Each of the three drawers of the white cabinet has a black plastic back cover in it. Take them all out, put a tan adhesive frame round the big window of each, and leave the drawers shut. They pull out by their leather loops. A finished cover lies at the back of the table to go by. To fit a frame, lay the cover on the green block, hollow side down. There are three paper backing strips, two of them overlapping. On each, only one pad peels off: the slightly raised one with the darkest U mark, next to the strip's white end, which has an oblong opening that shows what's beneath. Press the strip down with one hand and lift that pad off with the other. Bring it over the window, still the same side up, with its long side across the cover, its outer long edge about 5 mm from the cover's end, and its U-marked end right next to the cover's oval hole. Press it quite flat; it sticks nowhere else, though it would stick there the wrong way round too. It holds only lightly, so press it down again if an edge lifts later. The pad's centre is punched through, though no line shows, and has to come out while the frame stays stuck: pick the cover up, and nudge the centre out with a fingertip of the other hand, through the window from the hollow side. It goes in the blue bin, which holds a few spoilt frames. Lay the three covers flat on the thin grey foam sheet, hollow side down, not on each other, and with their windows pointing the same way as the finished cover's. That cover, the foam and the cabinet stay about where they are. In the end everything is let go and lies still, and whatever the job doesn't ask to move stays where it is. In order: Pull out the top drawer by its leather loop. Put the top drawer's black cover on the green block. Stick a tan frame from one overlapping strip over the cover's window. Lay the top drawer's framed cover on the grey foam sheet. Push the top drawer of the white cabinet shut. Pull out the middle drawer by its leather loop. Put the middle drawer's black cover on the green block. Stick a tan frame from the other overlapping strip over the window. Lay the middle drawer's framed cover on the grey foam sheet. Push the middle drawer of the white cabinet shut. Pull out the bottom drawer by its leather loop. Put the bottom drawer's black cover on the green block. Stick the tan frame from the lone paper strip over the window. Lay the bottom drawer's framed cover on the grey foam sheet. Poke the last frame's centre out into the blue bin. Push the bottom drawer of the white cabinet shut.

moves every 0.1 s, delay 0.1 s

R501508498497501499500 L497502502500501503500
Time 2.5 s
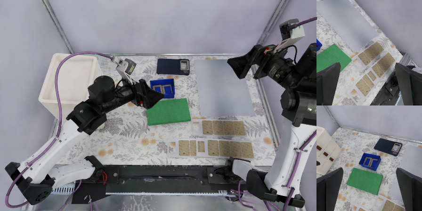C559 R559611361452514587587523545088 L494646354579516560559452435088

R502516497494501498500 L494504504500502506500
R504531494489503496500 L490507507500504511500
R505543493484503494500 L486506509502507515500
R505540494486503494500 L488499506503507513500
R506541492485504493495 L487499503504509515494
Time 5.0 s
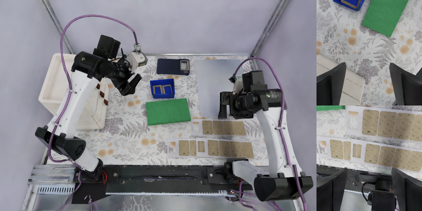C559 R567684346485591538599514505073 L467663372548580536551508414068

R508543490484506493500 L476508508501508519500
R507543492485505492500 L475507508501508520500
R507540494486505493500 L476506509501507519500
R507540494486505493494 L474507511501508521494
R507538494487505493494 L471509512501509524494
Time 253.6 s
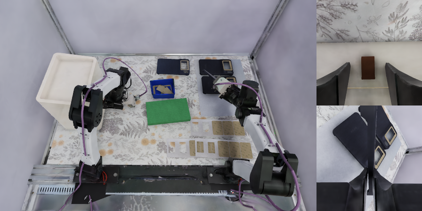C559 R577695390475544586556434550009 L424726386467594500496499400057

R511515487504498472492
R511515489506498470492
R511513493507498470492
R510503499508499477492
R509498502509500479492
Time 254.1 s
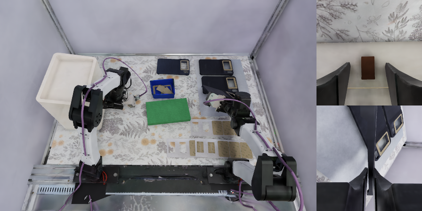C559 R579708382486553584532422554009 L424726386466594500496499400057

R508494505510500481492
R506496504510500482492
R506498503508500484492
R506496504508500487492
R506494505507500489492
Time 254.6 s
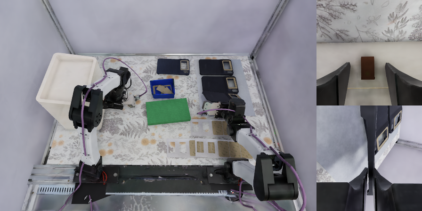C559 R580713381494552585513416552009 L424726386466594500496499400057

R505494504507500490492
R503495504507500490492
R502496503506500491492
R502494504506501493492
R503490505506501496492
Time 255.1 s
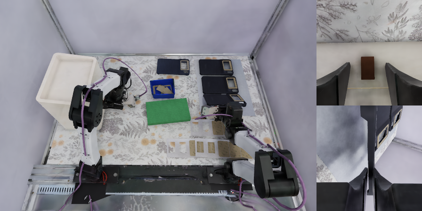C559 R581716380499551586502414551009 L424726386466594500496499400057

R502488506506501497492
R502488506506501498492
R501490505505501499492
R501491505505501499492
R501493504503501500492
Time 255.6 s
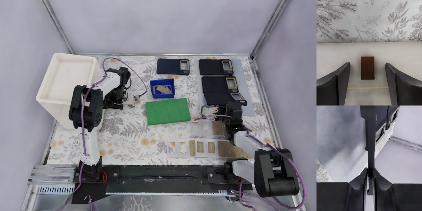C559 R582714381500549587501413549009 L424726386466594500496499400057

R500495502
R500497501
R500498501
R500498501
R500498501
R500498501
R500498501
R500498501
R500498501
R500498501
R500498501
R500507501 L508497500
R500516500 L516494500
R500523499 L529488500
